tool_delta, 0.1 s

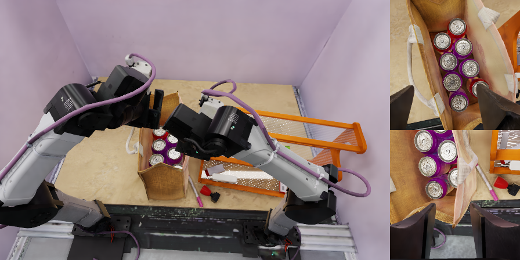R -1 543 302, -14 79 59, 95 28 -15, 41. L -132 488 376, 16 65 74, 98 0 -21, 75. Camera 860, 2 83 55, 100 -2 0

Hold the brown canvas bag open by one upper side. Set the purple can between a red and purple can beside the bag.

R495495502500500502499 L499500500501500500499
